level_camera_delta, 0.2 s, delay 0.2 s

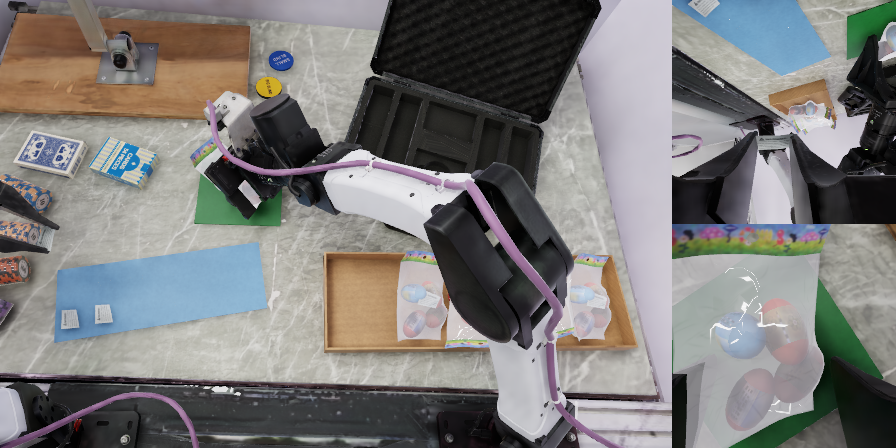R -86 679 380, -63 66 40, 54 1 84, 86. L -307 536 211, 47 88 3, 30 -19 94, 26. Camera 707, 8 91 41, 100 -9 0

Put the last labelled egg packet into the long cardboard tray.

R497503500500500500481 L500500500500500500494
